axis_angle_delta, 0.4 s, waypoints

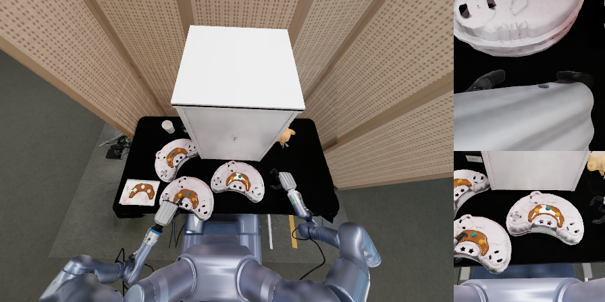R 371 -322 56, 9 57 -82, 99 -2 10, 74, tips 3 89 126, -6 149 141, -14 88 86, -30 82 72, -47 87 66. L 221 224 78, 24 -35 -91, 90 -26 34, 76, tips -14 92 132, -9 154 141, 8 84 88, 24 83 75, 41 91 65. Camera 222 -24 901, 37 -1 -93, 0 -100 2

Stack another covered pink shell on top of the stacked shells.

right position: 1.4 1.3 -2.3; rotation: 0.55 0.37 -0.75 4.8; gripper: 7.8; thumb: 0.0 0.1 -0.1; index: 0.0 0.0 0.0; little: 0.0 0.0 0.0
left position: 0.0 0.0 -1.6; rotation: 0.28 0.74 0.61 0.4; gripper: 8.3; thumb: 0.0 0.0 0.0; index: 0.0 0.0 0.0
